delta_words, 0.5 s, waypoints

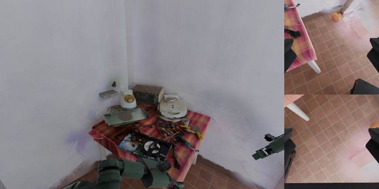R 563 529 465, -13 93 35, 94 0 34, 75. L 135 541 369, 68 64 35, 46 0 -89, 75. Base. Head 0 24. Camera 826, 0 42 91, 100 0 0

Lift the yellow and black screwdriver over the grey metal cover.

R right 0 tipaway 0 L tipaway 0 B521512504
